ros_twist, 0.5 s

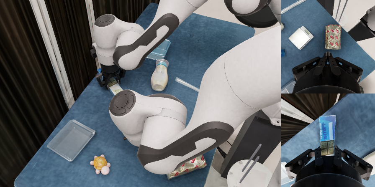R 659 -76 36, 0 1 -100, -58 -81 0, 38. L 370 180 115, -20 -21 -96, -72 69 -1, 1. Camera 244 584 942, 25 -57 -78, -92 -40 0

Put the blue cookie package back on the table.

right_twist: {linear: {x: 0.001, y: -0.001, z: 0.000}, angular: {x: 0.00, y: 0.00, z: 0.00}}
right_gripper: {position: 0.068}
left_twist: {linear: {x: 0.000, y: 0.000, z: 0.000}, angular: {x: 0.00, y: 0.00, z: 0.00}}
left_gripper: {position: 0.000}
